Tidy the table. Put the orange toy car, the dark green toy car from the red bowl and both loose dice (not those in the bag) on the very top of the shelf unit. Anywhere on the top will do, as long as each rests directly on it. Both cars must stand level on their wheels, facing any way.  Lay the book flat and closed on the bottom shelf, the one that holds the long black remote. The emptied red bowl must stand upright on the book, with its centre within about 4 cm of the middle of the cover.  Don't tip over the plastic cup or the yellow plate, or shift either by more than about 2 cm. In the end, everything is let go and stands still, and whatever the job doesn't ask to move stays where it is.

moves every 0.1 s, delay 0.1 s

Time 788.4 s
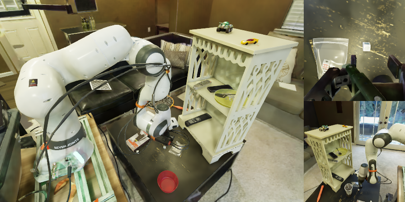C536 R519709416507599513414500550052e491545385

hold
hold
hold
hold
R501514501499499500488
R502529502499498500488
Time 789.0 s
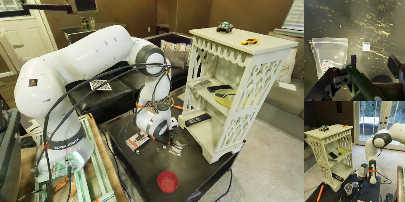C536 R519709416507599513413500550050e491546385

R503541503499497500491
R503549504
R503546504
R504540504
R505527503
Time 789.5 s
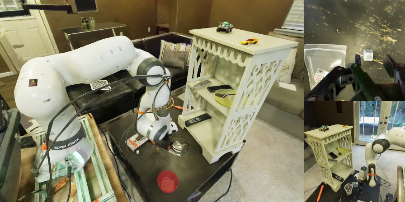C536 R519722417507599513412500548040e491557386

R505516502
R504508501
R503503500
R502502499
hold
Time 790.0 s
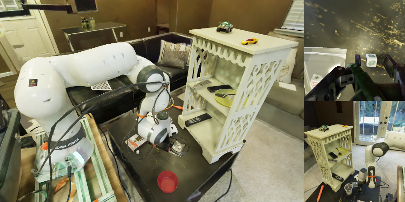C536 R520726418507599513412500548040e490562385

hold
hold
hold
hold
hold
